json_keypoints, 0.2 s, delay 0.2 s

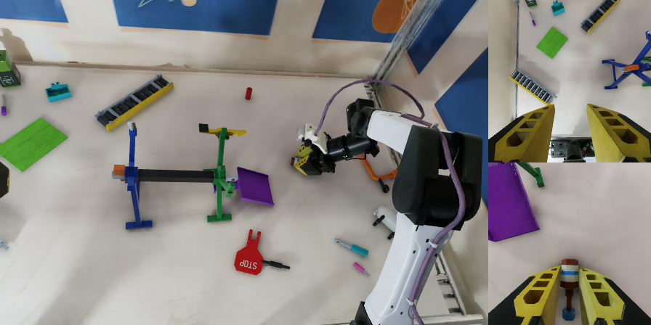R 429 -264 15, 14 67 -73, 97 -25 -4, 21. L 254 316 241, 47 0 -88, 0 -100 0, 41. Camera -1 -2 699, 53 -14 -84, -8 -99 12
{"right": {"points": [412.6, -343.8, 102.8, 409.5, -258.7, 15.7, 449.5, -268.9, 14.2]}, "left": {"points": [197.1, 315.8, 346.7, 253.7, 285.2, 240.9, 253.6, 346.6, 240.8]}}

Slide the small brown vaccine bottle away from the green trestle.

{"right": {"points": [370.0, -383.5, 120.5, 376.7, -297.6, 35.7, 406.1, -305.1, 35.8]}, "left": {"points": [196.8, 315.8, 346.9, 253.6, 285.0, 241.1, 253.5, 346.6, 241.1]}}
